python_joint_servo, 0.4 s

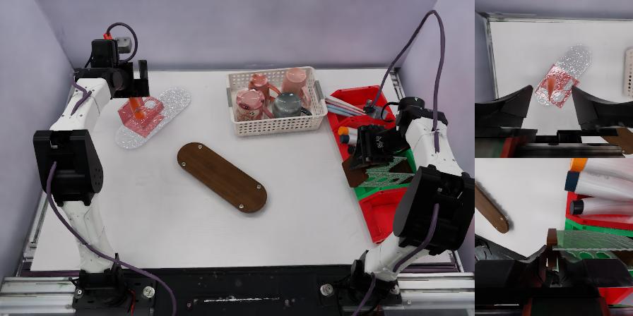R joints -17 94 72 -57 -27 -19, 305 -327 113, 30 39 -87, 14 -92 -36, 19. L joints 1 119 103 -30 1 -1, 545 311 143, 70 0 -72, 2 -100 2, 90. Camera -173 2 946, 52 -1 -86, -1 -100 0
right.servo_j([-0.296, 1.634, 1.254, -1.000, -0.473, -0.328])
right.gripper.move(0.019)
left.servo_j([0.016, 2.073, 1.806, -0.530, 0.010, -0.022])
left.gripper.move(0.090)

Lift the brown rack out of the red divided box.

right.servo_j([-0.295, 1.633, 1.290, -1.035, -0.469, -0.329])
right.gripper.move(0.000)
left.servo_j([0.017, 2.047, 1.799, -0.556, 0.012, -0.023])
left.gripper.move(0.092)
